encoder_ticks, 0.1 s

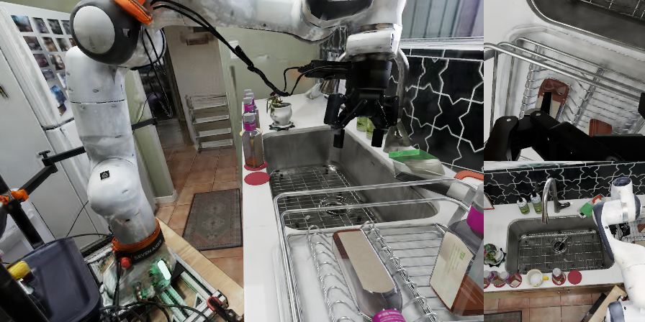R joints -20 9 -29 -93 -9 92 72, 346 -451 456, -27 -5 -96, 83 -52 -21, 87. Camera -119 -617 675, 60 67 -44, 70 -71 -13
1818,2150,1721,994,1943,3100,2864,87

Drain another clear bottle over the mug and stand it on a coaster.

1834,2179,1696,986,1762,3213,2996,88
